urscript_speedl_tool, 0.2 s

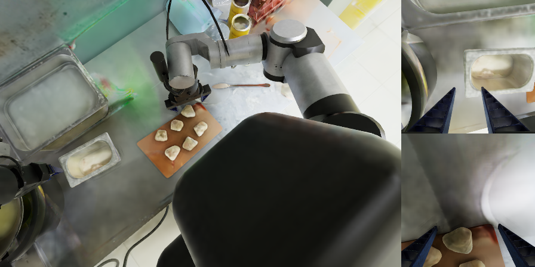R -44 771 280, 0 100 1, 92 0 38, 103. L -439 634 10, 3 97 22, 85 -14 50, 45. Camera 784, 0 98 21, 100 0 0

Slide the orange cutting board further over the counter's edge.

speedl(in_tool([-0.016, -0.005, 0.000, 0.00, 0.00, 0.00]), a=5) # right
rq_move(0) # right
speedl(in_tool([0.000, 0.000, 0.000, 0.00, 0.00, 0.00]), a=5) # left
rq_move(147) # left
